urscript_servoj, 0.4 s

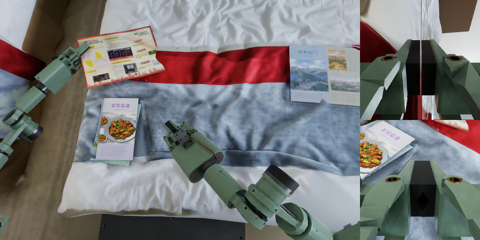R joints 128 -87 -119 -107 19 75 17, 461 4 106, 60 54 -58, 67 -75 0, 0. L joints 62 82 -82 -45 37 -23 -140, 753 345 42, 85 -50 -13, 6 -15 99, 1. Camera 302 -70 734, 27 7 -96, 7 -100 -6
servoj([2.2289, -1.5114, -2.0746, -1.8675, 0.3328, 1.3055, 0.3009]) # right
rq_move(255) # right
servoj([1.0770, 1.4242, -1.4234, -0.7845, 0.6533, -0.3992, -2.4430]) # left
rq_move(251) # left

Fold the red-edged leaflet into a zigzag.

servoj([2.2307, -1.5159, -2.0750, -1.8670, 0.3360, 1.3059, 0.3012]) # right
servoj([1.0634, 1.1846, -1.0836, -1.0999, 0.6834, -0.0833, -2.8053]) # left
rq_move(255) # left
